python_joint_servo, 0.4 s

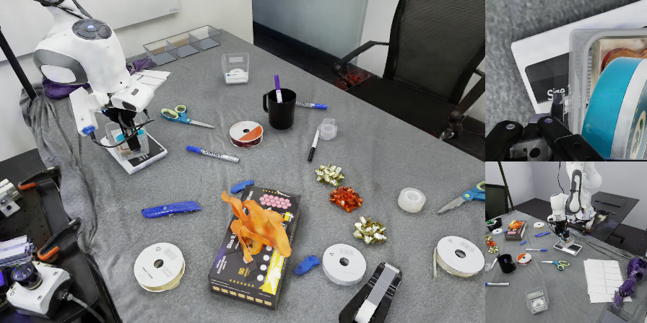R joints 17 16 -6 -150 54 165 -31, 409 60 57, 4 20 -98, 20 96 20, 65. Camera 267 -714 624, 40 62 -68, 81 -58 -6
arm.servo_j([0.297, 0.280, -0.102, -2.625, 0.944, 2.888, -0.542])
arm.gripper.move(0.065)

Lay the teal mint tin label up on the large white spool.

arm.servo_j([0.313, 0.234, -0.144, -2.654, 0.869, 2.867, -0.501])
arm.gripper.move(0.052)
